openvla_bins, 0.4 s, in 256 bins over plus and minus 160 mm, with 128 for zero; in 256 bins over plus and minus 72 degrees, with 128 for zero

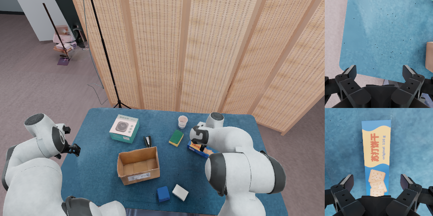R 288 255 1141, -1 65 76, 56 -63 54, 85. L -500 257 894, -1 66 76, 99 -11 11, 85. Camera 1129, 1 -65 -76

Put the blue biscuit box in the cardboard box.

128 147 152 128 128 128 254 128 128 128 128 128 128 254
